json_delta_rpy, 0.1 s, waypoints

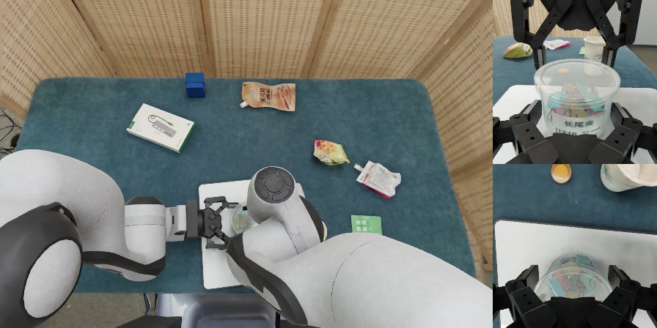R 372 -80 68, 2 0 -100, -97 -23 -2, 83. L 361 -20 41, 12 -95 -28, -99 -12 0, 82. Camera 218 -25 869, 36 -1 -93, 3 -100 2

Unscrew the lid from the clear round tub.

{"right": {"position": {"x": 11.9, "y": 14.0, "z": -3.9}, "rotation": {"roll": 0.3, "pitch": 1.3, "yaw": 31.8}, "grip": 0.86}, "left": {"position": {"x": -0.3, "y": -4.2, "z": 0.1}, "rotation": {"roll": 0.0, "pitch": 0.1, "yaw": -0.2}, "grip": 0.70}}
